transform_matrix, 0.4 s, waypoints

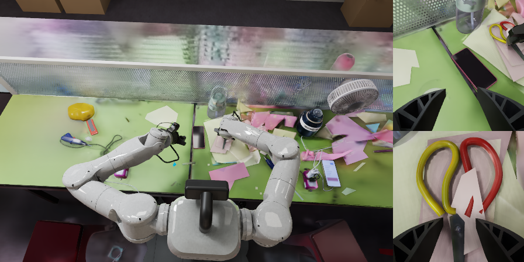R 543 -128 30, 33 -8 -94, -26 -96 -1, 41. L 469 131 157, 57 -32 -76, -50 -87 0, 50. Camera -131 25 1212, 51 2 -86, 5 -100 1
right matrix: 0.906 -0.263 0.331 0.543 -0.250 -0.965 -0.084 -0.128 0.341 -0.007 -0.940 0.030; gripper: 0.041
left matrix: 0.654 -0.497 0.570 0.469 -0.377 -0.868 -0.323 0.131 0.655 -0.004 -0.755 0.157; gripper: 0.050

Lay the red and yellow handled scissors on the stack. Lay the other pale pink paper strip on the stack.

right matrix: 0.907 -0.263 0.328 0.542 -0.249 -0.965 -0.085 -0.127 0.339 -0.005 -0.941 0.041; gripper: 0.043
left matrix: 0.654 -0.497 0.570 0.469 -0.377 -0.868 -0.324 0.131 0.656 -0.002 -0.755 0.157
